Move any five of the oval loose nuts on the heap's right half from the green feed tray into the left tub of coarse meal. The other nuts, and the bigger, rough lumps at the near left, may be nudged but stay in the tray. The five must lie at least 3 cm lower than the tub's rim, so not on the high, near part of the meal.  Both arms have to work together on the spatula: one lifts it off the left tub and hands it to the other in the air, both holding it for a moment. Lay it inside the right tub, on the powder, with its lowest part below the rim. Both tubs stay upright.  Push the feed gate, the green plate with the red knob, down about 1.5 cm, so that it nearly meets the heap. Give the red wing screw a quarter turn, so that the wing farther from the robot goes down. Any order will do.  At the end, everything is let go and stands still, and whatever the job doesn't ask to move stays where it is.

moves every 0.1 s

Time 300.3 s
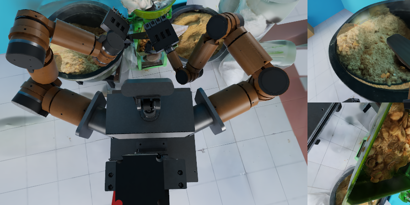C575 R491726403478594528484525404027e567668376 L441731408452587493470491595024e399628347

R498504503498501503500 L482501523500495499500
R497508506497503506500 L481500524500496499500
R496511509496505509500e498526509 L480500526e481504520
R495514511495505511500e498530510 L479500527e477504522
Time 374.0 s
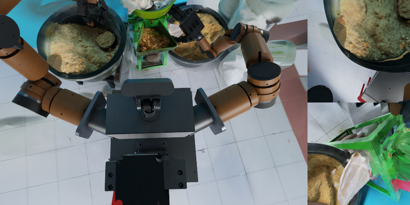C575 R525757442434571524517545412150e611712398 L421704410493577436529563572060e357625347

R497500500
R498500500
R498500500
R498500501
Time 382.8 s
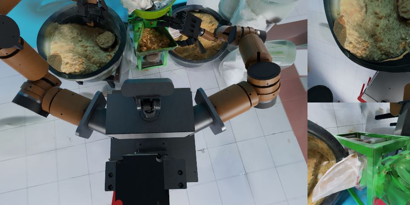C575 R523761432436576510556555438150e608715397 L421704410493577436529563572060e357625347

R499503500
R499502500
R500502500
R500502500
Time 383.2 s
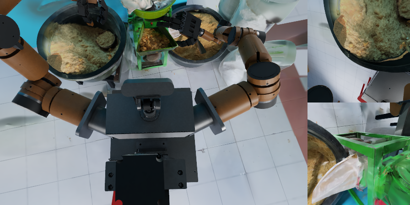C575 R523762432436576510556555438150e608716397 L421704410493577436529563572060e357625347

R500502499
R500503500
R500503500
R500502500
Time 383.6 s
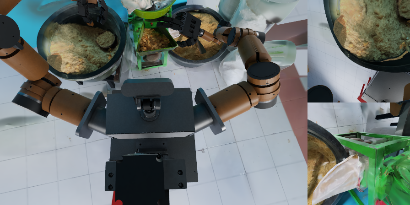C575 R523763432436576510556555438150e608717397 L421704410493577436529563572060e357625347

hold
hold
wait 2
R504498499
R509496498
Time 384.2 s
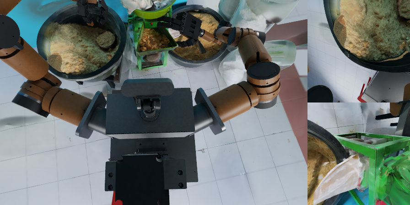C575 R524762432436576510556555438150e608717397 L421704410493577436529563572060e357625347

R522497495
R533499492
R537500491
R538500491
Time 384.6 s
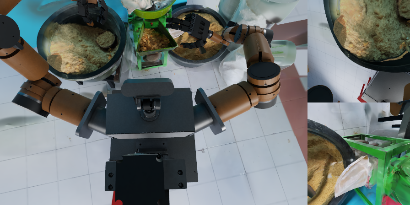C575 R537762429436576510556555438150e615714398 L421704410493577436529563572060e357625347

R528500494
R517501497
R508501498
R502501500
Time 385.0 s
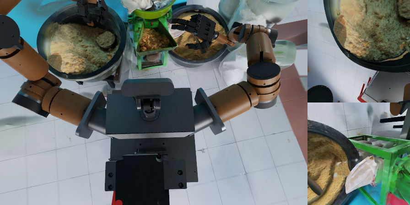C575 R545762427436576510556555438150e620713398 L421704410493577436529563572060e357625347

hold
hold
hold
hold
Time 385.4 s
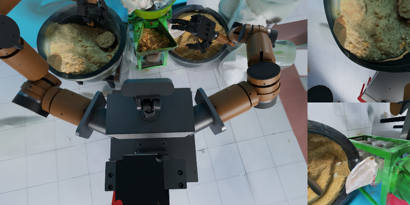C575 R545762427436576510556555438150e620713398 L421704410493577436529563572060e357625347

hold
hold
hold
hold
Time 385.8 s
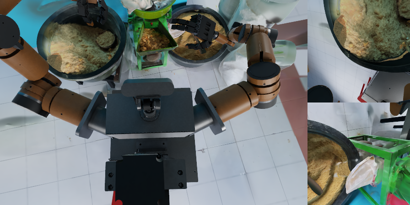C575 R545762427436576510556555438150e620713398 L421704410493577436529563572060e357625347

hold
hold
hold
hold
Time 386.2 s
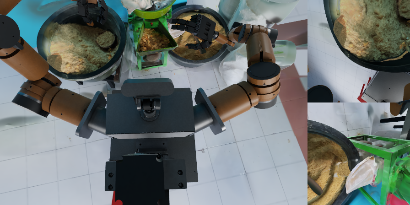C575 R545762427436576510556555438150e620713398 L421704410493577436529563572060e357625347

done
